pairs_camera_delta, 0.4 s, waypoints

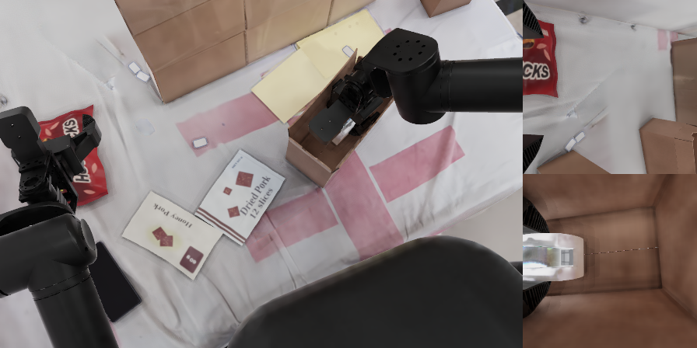R 180 -114 982, 0 23 97, -71 -69 16, 44. L -373 -94 848, -25 -60 76, 95 -29 8, 94. Camera 976, 0 -24 -97

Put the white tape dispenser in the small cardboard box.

R: position x=-17 y=+20 z=-3 rotation rx=-0.3 ry=-1.6 rz=-5.9 grip=-19
